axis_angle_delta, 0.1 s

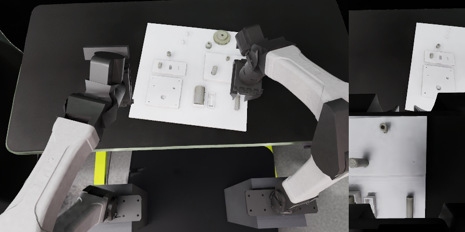R 310 -160 62, 20 -1 -98, -17 -99 -2, 34. L 295 188 160, 70 1 -71, -1 -100 -2, 25. Camera -8 54 786, 35 -1 -94, -4 -100 0

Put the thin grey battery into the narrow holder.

right position: 0.0 -0.2 -2.5; rotation: -0.20 0.98 -0.07 2.1; gripper: 3.4
left position: 0.0 0.0 0.0; gripper: 2.5
